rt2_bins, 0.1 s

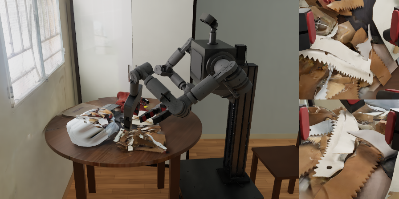R 384 -39 72, 74 67 -12, 64 -74 -21, 106. L 494 17 95, 2 -58 -82, -46 -73 50, 106. Camera 561 1777 880, -10 -93 -34, -99 10 0

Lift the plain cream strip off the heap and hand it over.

0 128 128 128 128 128 128 0 128 128 127 128 128 128 0
